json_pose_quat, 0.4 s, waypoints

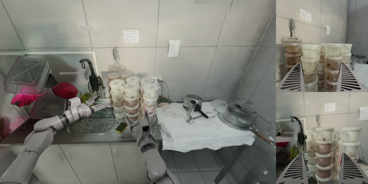R 432 45 278, 97 24 -1, 24 -97 0, 119. L 530 268 322, 75 -67 0, -67 -75 0, 119. Base. Camera -108 27 749, 87 1 -50, 0 -100 -1
{"right": {"position": [0.432, 0.045, 0.278], "rotation": [0.087, -0.704, -0.085, -0.699], "gripper": 0.119}, "left": {"position": [0.530, 0.268, 0.322], "rotation": [0.251, 0.662, -0.253, 0.660], "gripper": 0.119}, "base": [0.000, 0.000, 0.000]}

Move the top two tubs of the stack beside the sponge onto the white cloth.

{"right": {"position": [0.432, 0.044, 0.278]}, "left": {"position": [0.531, 0.268, 0.322], "rotation": [0.250, 0.662, -0.253, 0.660]}, "base": [0.020, 0.002, 0.002]}
